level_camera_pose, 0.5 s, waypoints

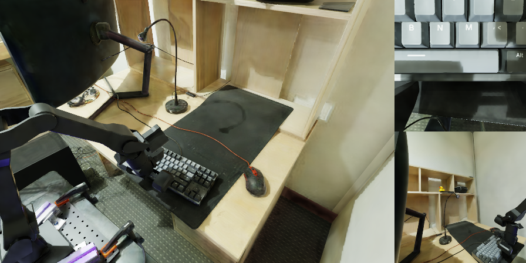R -159 604 447, 12 97 21, 85 1 -53, 86. Camera 628, 0 65 76, 100 0 0
R460651362512597521585501447086

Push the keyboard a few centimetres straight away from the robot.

R462651364513597522585501447086
